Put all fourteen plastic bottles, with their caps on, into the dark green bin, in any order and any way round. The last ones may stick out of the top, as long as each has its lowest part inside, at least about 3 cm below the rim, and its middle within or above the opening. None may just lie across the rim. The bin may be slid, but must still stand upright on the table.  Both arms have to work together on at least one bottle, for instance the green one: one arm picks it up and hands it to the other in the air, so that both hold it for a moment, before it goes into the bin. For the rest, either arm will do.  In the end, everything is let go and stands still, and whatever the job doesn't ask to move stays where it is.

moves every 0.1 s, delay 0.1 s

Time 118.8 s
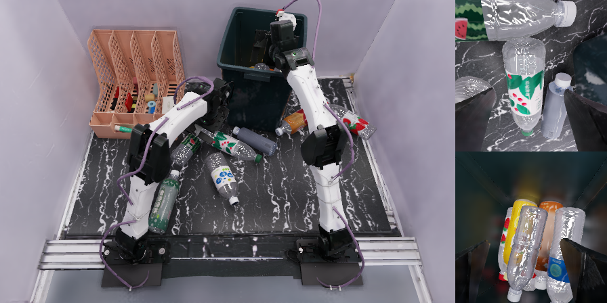C560 R535669455490549587598519501089 L487712402488595529546479586088

R500494499
R500494499
R497484499504499501500 L498511503
R495475499507497502500 L497523506
R491452495513495503500 L495539508
R487430491519493504500 L493554510
R489409482522492505500 L492554511
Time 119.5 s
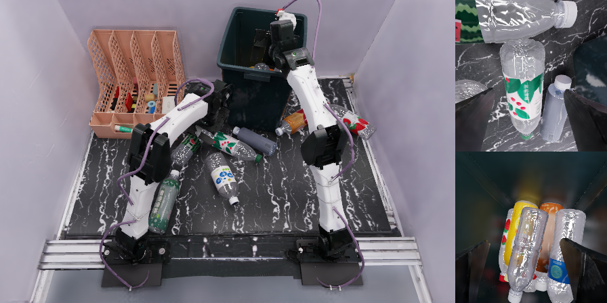C560 R535668456489547588598519502089 L487716403489595530546479586088

R494393474524492507500 L493546512
R517398464517496511500 L495528510
R540413457508501515500 L497514507502502499500
R563451456494508522500 L497508504
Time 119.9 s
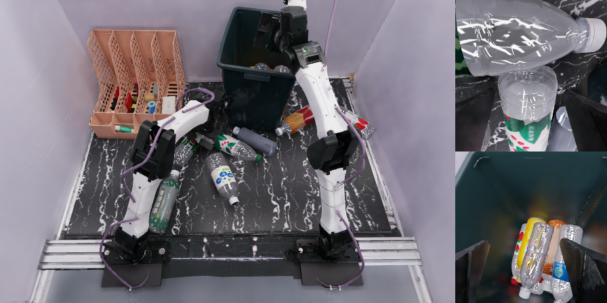C560 R535644450483531594596525509089 L486728406488595528545480587088

R585487459481516527500 L495507501
R586520462472520532500 L494508499
R577543463466522536500 L493508498
R560560463463522536500 L493506498
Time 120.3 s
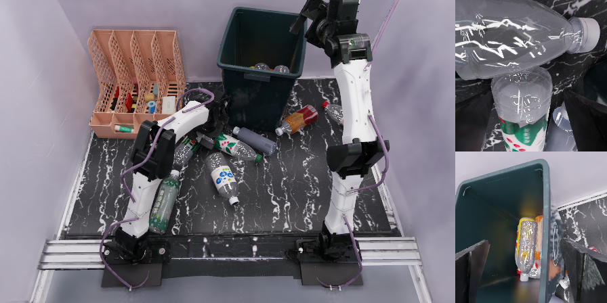C560 R563635441494537593588546487089 L486729406489595530546478586088

R549567462462522536500 L496503500
R530580466460518531500 L499500500500501500460
R514594470457514528500 L501498501501501500460
R495609477454508523500 L501498500501500500460
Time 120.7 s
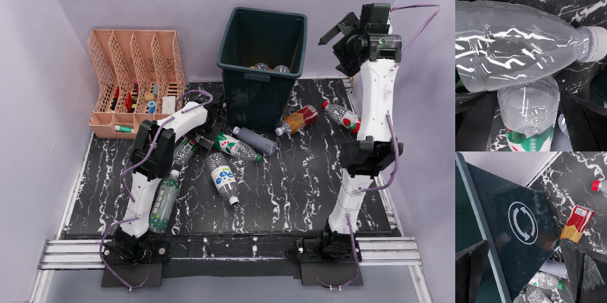C560 R582650432500563577565559452089 L485731406489595529547480586067

R484619480452505520500 L501498500500500500460
R474619483455501515500 L499491494499499501460
R468610484460499510500 L498483490498499501460
R465593487470496507500 L499461486501499500490
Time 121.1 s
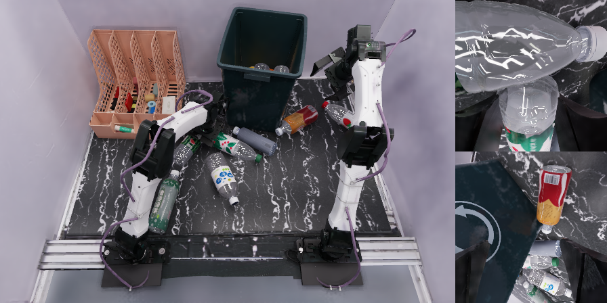C560 R581684429493589544553541426089 L485731406489595529547479586054

R463585490477495504500 L500439483503498499490
R473565488483496504500 L502408484511498496490
R484545491489498503500 L503384489518498493490
R493525495494500502500 L503370492524500492490
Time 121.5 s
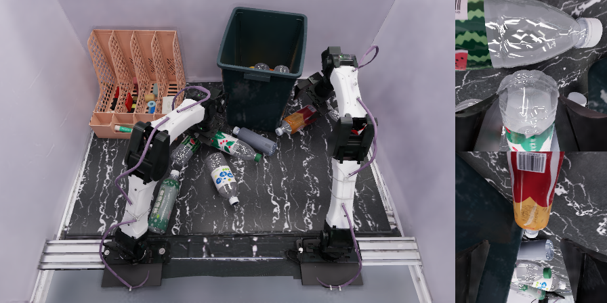C560 R571709425488597521557524421089 L484716402490594531547476585054

R496513496496501502500 L499367493527501492490
R497510496496501502500 L494371493529501492490
R497509494496501502500 L491377493530501492490
R497509494496501502500 L491377497533501492490
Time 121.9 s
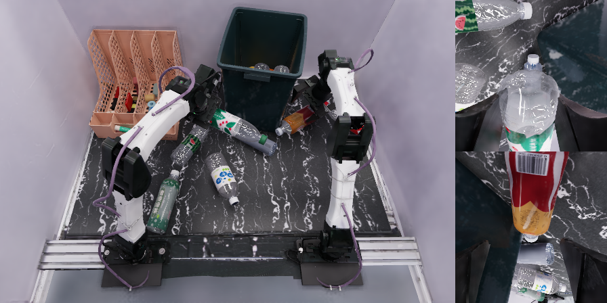C560 R571710426488597521556524421089 L485683401500585553544453576054

R497509493496500502500 L493374501536501490490
R497507494496500502500 L498371513541500488490
R497504496497500502500 L503368525546498485490
R497502497 L511373544549496484490
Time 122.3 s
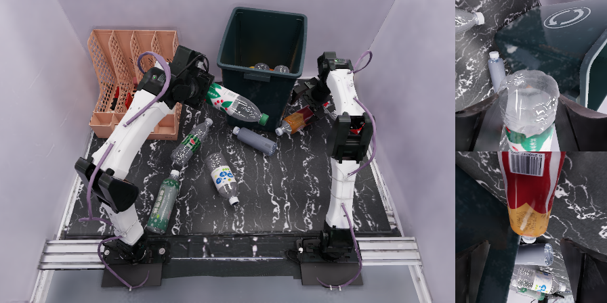C560 R571712425488597519556523420089 L483652401508565576540428557054

R498502497 L516379557550494484490
R499501497 L521391568551493487490
L525408576550493490490
L531436576547495503490
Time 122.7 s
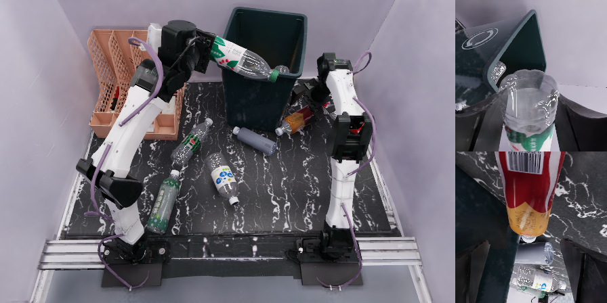C560 R570713424487598518556522420089 L487623417511526596529407522054

L533450571546497513490
R500498502 L537469554541503528490
R500498502 L540482538536508539490
L545495517531515547490
